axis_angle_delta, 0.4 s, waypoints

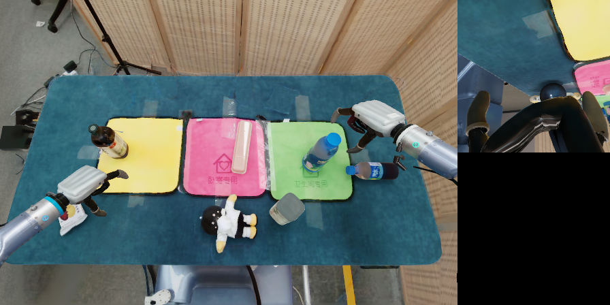R 513 -326 231, -25 66 -71, 93 35 0, 82, tips -35 83 125, -43 151 134, -48 85 91, -60 85 75, -70 83 58. L 361 314 128, -29 -64 -71, 91 -41 0, 98, tips 37 67 134, 49 159 134, 49 82 87, 57 80 67, 73 82 57. Camera 234 -23 856, 34 1 -94, 1 -100 0

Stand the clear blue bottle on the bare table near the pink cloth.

right position: -0.6 1.5 -3.2; rotation: 0.72 0.70 -0.02 0.3; gripper: 8.1
left position: 0.0 0.0 0.0
